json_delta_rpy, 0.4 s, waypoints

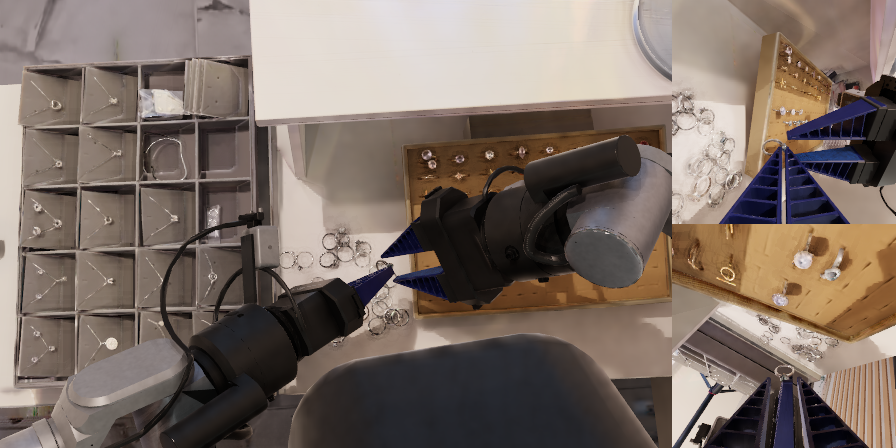R 291 -65 100, 12 59 -79, -87 -32 -37, 28. L 286 -50 93, 44 -80 -41, -12 -51 85, 5. Camera 116 29 1113, 22 -4 -97, -16 -99 0

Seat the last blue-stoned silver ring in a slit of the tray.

{"right": {"position": {"x": 2.0, "y": 5.3, "z": -5.0}, "rotation": {"roll": -3.4, "pitch": 3.7, "yaw": 5.3}}, "left": {"position": {"x": 0.5, "y": 0.7, "z": 0.0}, "rotation": {"roll": -0.1, "pitch": 0.8, "yaw": 0.5}, "grip": 0.00}}
